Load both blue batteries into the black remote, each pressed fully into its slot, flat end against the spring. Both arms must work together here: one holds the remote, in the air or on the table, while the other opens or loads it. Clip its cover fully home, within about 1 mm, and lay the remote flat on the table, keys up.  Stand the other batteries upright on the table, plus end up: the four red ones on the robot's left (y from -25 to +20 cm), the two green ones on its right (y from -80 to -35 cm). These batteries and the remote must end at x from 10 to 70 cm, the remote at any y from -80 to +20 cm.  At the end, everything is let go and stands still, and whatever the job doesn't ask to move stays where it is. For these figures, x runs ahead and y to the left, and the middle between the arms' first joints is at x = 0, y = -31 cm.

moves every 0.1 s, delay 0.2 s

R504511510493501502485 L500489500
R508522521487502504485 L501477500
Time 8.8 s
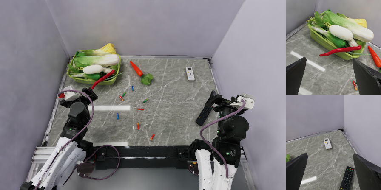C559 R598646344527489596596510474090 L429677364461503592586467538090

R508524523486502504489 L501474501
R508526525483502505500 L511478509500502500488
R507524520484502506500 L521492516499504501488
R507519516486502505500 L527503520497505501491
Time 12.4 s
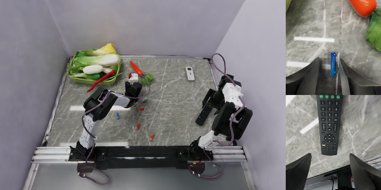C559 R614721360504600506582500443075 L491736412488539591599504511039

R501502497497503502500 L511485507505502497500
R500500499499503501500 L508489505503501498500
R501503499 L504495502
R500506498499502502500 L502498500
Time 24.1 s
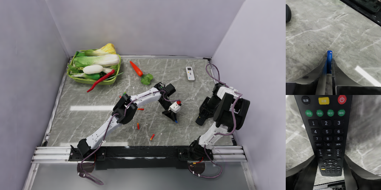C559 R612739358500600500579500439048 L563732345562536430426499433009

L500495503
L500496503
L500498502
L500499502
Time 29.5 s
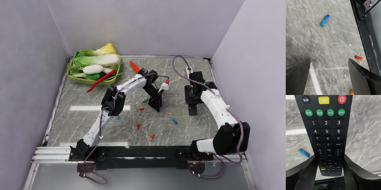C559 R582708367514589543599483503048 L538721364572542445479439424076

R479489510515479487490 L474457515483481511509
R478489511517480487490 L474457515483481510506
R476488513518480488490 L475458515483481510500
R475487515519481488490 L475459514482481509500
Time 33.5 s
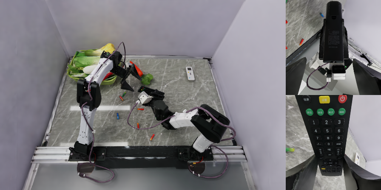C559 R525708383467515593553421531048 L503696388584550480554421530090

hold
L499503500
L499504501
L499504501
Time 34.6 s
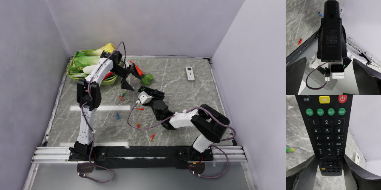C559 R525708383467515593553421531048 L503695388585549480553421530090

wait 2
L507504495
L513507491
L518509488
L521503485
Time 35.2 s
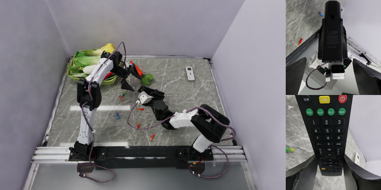C559 R525708383467515593553421531048 L503698388585549479553422532090

L520492488505500499500
L516484491507499498500
L512482495508499498500
L510485495507499499500
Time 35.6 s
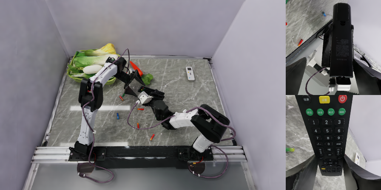C559 R525708383467515593553421531048 L509703383584549476554424536090

L509488495506499499500
L510490493505499499500
L510489492505499500500
L510488493506500499500
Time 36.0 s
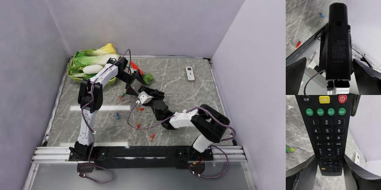C559 R525708383467515593553421531048 L510703383585548477553423535090

L508486495506500499500
L505486496506500500500
L503487497506499500500
L502487497506499500500
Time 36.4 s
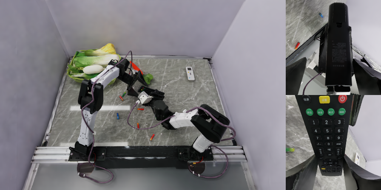C559 R525708383467515593553421531048 L513704382585548477553423535090

L502487497506499500500
L502486497506500500500
L502487497505500500500
L501492499504500501500
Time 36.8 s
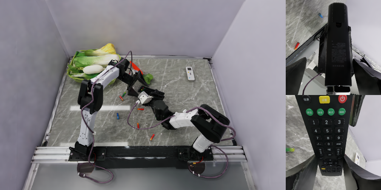C559 R525708383467515593553421531048 L513703381585548478553422535090

hold
L499505501
L499506501
L500505501
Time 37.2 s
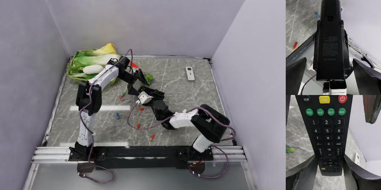C559 R525708383467515593553421531048 L513699381585548480552421531090

L500504501
L500504500
L500503500
L500503500
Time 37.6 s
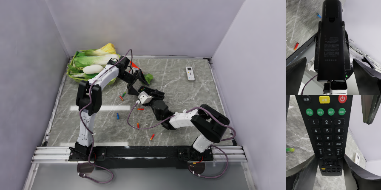C559 R525708383467515593553421531048 L513699381585549480553421531090

L500503500
L500503500
L500503500
L500503500
L500503500
L500503500
L500503500
L500503500
L500503500
L500503500499500500460
L500502500499500500460
L500500500500500499460
L500500500500500500460
R501497501 L499500500500500500460
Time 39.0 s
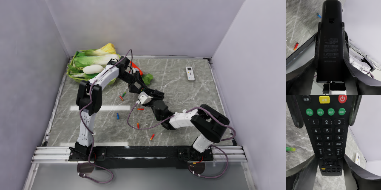C559 R525709383466516593552421533048 L513700381585549480553421532048

R501497501 L499500500500500500460
R501497501 L499500500500500500460
R501497500 L499500500500500500460
R501497501
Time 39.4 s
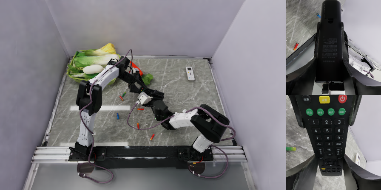C559 R525709383467516593552421533048 L513700381585549480553421532047

R501497501
R500497500
R500497500
R500497501
R500497501
R500498500
R500497500
R500498500
R501498501
R500498500
R500498500
R500498501
R500498500
R500498500
R500498500
R500498500
R500498500
R500498500
R501498501
R500498501
R500498501
R500498501
R500498501
hold
R500498501501500501521
R500498501501500501521
R500498500501500501520
R499505499
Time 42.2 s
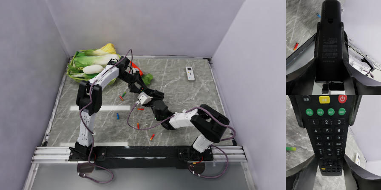C559 R525708383467515593553421531057 L513700381585549480553421531047

R499506499498498498500
R499506499498498498500
R499506499498498498500
R499506498498498498522
R499506499498498498522
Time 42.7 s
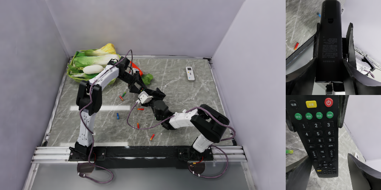C559 R525707383468513594555422529068 L513700380585549479553421531047

R499506498498498498516
R498506498498498497500
R499506498498499497500
R499506498498499498500
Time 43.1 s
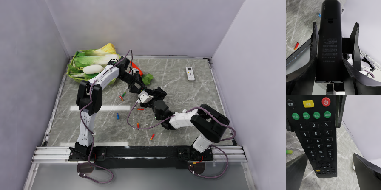C559 R525707384468513594555422529089 L513700380585549479553421531047

R500506498498499498500
R503503486
R507500475
R511497464 L503497498508503502490
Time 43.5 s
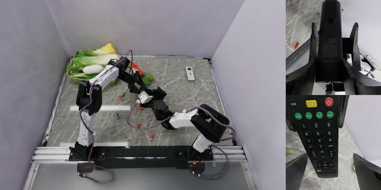C559 R525707383467514594554422530089 L513700380585549479553421532047

R514498458 L506495494515505504490
R526506462494503500500 L508493493520507506490
R537514466488505501500 L510489490524508507490
R541519473486506501500 L509483490524508505490
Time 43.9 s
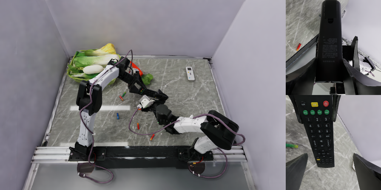C559 R526703374463512592555422532089 L513702380583552480556422529047

R542522472483506502500 L507476491527508505490
R543529472480507502500 L506473492529507506490
R537534476481506499500 L505475493525506505490
R539536475479507499500 L507478492527507505490
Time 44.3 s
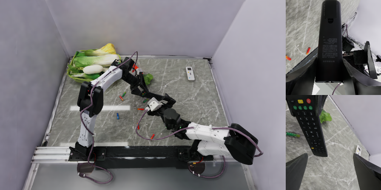C559 R536699365464517592563431537089 L516703377576563484564424511047

R541540475476508499500 L507481492529508504490
R538540478472510500465 L507484492532508505490
R532535483471512503465 L508483491534508505490
R522531488471513504460 L510482493536507505490
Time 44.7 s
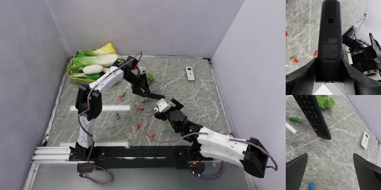C559 R547702359468528590570442543080 L518701374571570492569428492047

R516527491471513506470 L510483496537506505490
R515524491472514507475 L510484498537505504490
R515521491473515508489 L510485500537504504490
R512519492475515509500 L511485501538503503490
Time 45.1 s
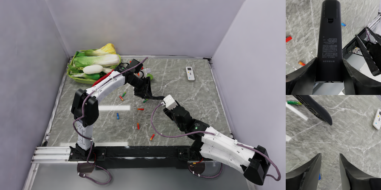C559 R553707357477547585579459545027 L521700368566575505573438469047

R511518493475516510500 L512485502538503502490
R509517494476517510500 L513484502539502501490
R508515495477518510500 L514483504540501499490
R505514496478518509500 L515483506540499498490
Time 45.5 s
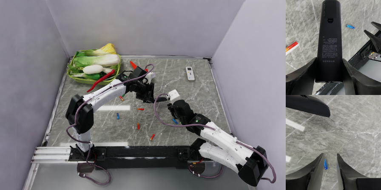C559 R557710357484563576589477538026 L523703363561576520574454451047

R505514496478519508500 L515482507540498497490
R505512497479520508500 L517485508540496495490
R505511498479521508500 L518489508540494494490
R504511497481520507500 L517498509536493493490
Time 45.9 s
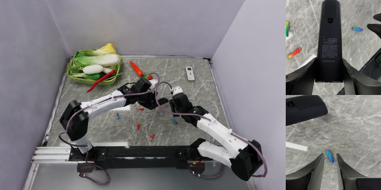C559 R558713358490576564596491525026 L526707359559571538573472438047

R504511497482519506500 L517504512533492491490
R503510496484517505500 L515505515529492490490
R503509497485516504500 L516508515528492489490
R503508497485517504500 L518513513526492490490
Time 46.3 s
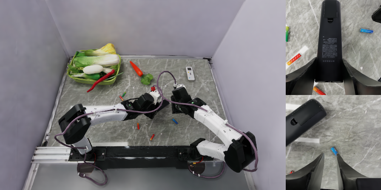C559 R559714359494583555600501509026 L528716356558562552574487434047

R503508497486516503500 L517514510524493491490
R502509499484518504500 L515514510522493491490
R501511502483520504500 L514511511521493490490
R495511509481522504500 L512506512517494490490
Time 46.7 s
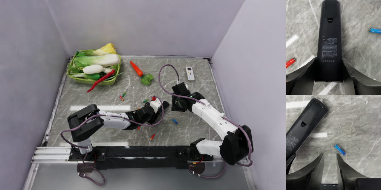C559 R559715360497589545599507492026 L530730355557551564575498434047

R489512514481524504500 L507506510513495492490
R483511517481525504500 L503503508509496494490
R482511517481526503500 L501503506507496496490
R483510516481526502500 L500504505505497497490
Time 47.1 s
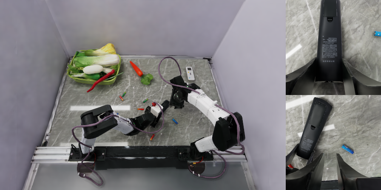C559 R555717366500595532595510470026 L533736357559541570577499436047

R485510514481526501500 L499506504505497498490
R492510505484520500500 L498505502504498499490
R496514500485517498500 L497503501503498500490
R499517496486515497500 L496503500502498501490
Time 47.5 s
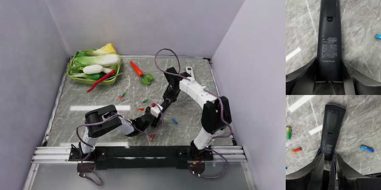C559 R549718374500598521587510451026 L534737358559537571577498437047

R499517497488513497500 L495504500502498502490
R501520496490509497500 L495504500502498502490
R503519493492506497500 L495504500502498502490
R504517492494503497500 L495504500502498502490
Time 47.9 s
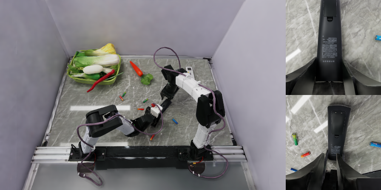C559 R547720377502599514579507440026 L534737358560536572577498437047

R505519492494502496500 L496504500501498502490
R505522492494501496500 L496503500
R506524491494501496500 L497503500
R506524490493501496500 L497503500
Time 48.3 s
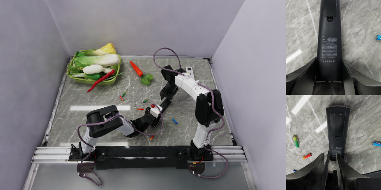C559 R546722377501599513577507437026 L534737358559535573578500438047

R506521490493501496500 L498503500500500501514
R506518491494500496500 L498503500500500501508
R506517490494500496500 L498503500500500501508
R506516490494500496500 L499503500
